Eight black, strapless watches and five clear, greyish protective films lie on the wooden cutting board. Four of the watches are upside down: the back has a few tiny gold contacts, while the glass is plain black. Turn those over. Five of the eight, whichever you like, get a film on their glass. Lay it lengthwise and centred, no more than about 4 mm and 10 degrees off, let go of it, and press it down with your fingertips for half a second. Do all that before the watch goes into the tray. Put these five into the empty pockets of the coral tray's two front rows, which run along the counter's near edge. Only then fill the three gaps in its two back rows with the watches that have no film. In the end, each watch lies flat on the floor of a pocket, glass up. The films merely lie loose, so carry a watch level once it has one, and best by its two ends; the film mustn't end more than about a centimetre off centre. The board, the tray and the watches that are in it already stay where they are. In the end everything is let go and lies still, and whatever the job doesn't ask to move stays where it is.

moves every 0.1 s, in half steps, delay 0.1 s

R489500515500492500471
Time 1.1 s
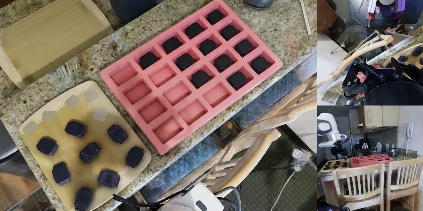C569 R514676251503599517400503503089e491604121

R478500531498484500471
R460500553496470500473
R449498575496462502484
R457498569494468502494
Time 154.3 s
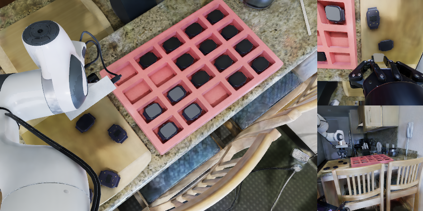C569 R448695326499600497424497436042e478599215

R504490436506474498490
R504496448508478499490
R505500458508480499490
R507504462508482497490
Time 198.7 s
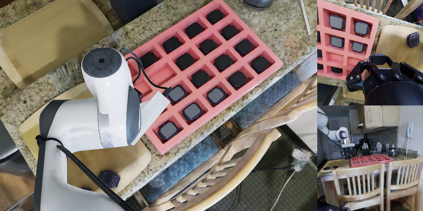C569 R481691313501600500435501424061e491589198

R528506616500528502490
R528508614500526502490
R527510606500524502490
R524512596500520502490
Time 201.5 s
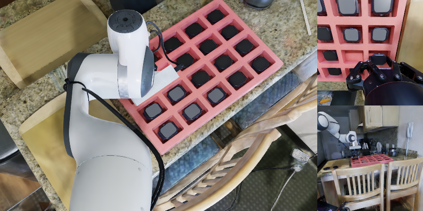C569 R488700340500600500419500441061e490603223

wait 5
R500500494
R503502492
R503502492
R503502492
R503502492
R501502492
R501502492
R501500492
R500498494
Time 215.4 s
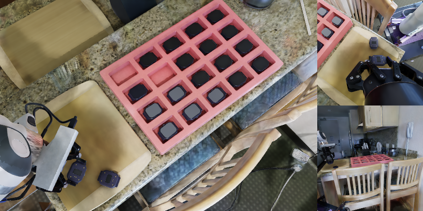C569 R450692275538591485466499406061e484588189

R490500527522504556490
R490500527522504554490
R490498527524504554490
R488498529525504552490
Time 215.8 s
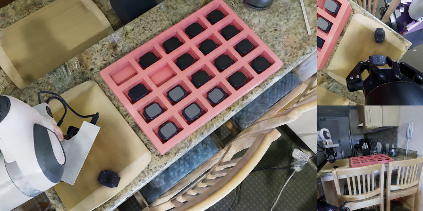C569 R449692283512599493463498407061e489586184

R488498529525504552490
R488496529527504552490
R488496529527506552490
R490496529527506550490
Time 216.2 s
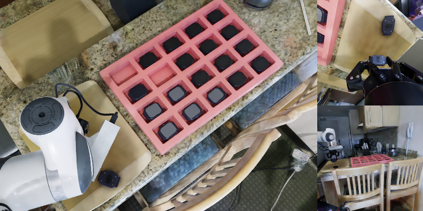C569 R447692290486599504460498408061e492586181

R488498529527506550490
R486498531527506548490
R486500531529506548490
R486504533529506546490
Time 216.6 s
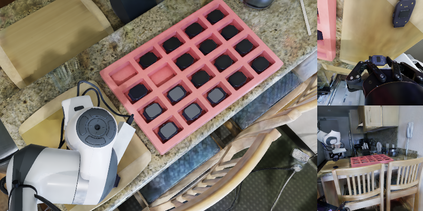C569 R445692298461591516457497410061e494586181

R490512535529506544490
R492518536527506542490
R496518524520504527490
R499524518518504523490
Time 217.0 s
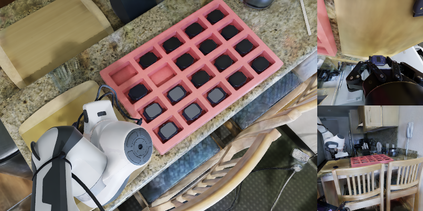C569 R443692304440575529454497411061e495586184

R493522514517504521490
R491520509516502523490
R494518506513502519490
R496518500509500513490
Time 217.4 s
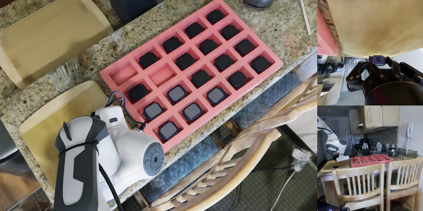C569 R443695307433564536452499412061e493587188

R496518496505500508490
R494518494504498506490
R494520494504498504490
R494516494
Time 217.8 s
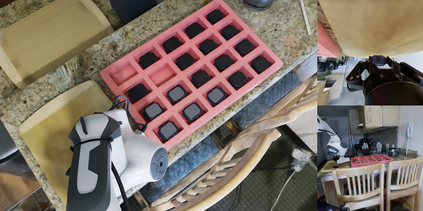C569 R443698308430560538452499412061e492587190

R496512494
R496506494
R496502494
R496500494
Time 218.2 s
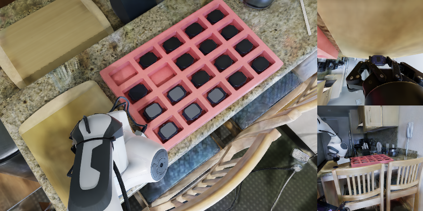C569 R443699308430560538452500412061e491588192

R496500494
R496502494
R499502492
R499502492
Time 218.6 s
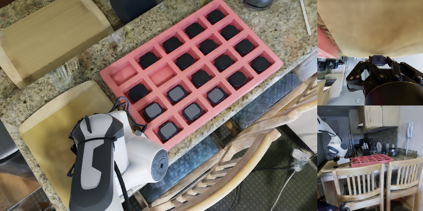C569 R443699308429559539452500412061e491588192

R499504492
R501502492
R500500494
hold
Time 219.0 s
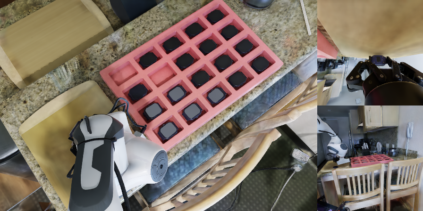C569 R442700307429559538452500412061e491588192

hold
hold
hold
hold
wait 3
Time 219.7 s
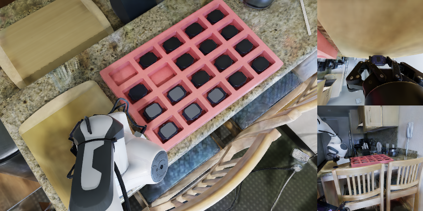C569 R442700307429559538452500412061e491588192

hold
hold
hold
hold
R502502500500502500515
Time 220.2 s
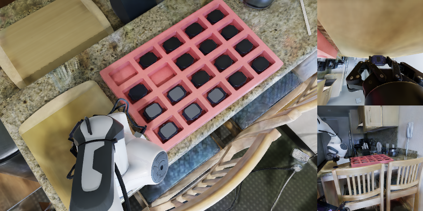C569 R442699307429559538452500412061e492587191

R502500500500502500515
R502484502500502500515
R502468502500502498506
R502466500491502485500
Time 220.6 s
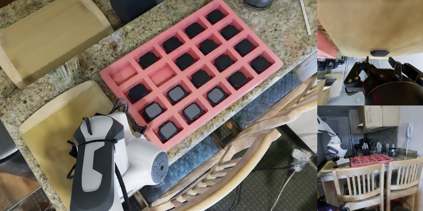C569 R442698307429559539452500412076e492587190

R504470498482500471500
R500474498477500460500
R498476504477502454500
R499480508477504454500
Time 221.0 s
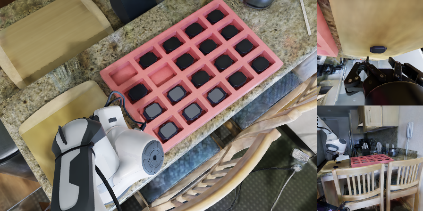C569 R444695305435568534453499411076e494587187

R503484510477506452500
R511492511477506452500
R517500511477506452500
R517510509475504454500
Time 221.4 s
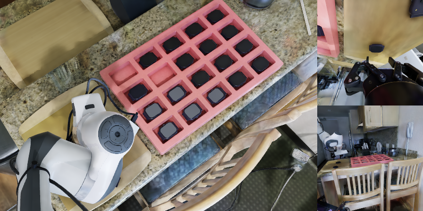C569 R444692304456587523454500411076e494586184

R517518511475504454500
R513526515473506452500
R509530519473506450500
R506532522473506450500
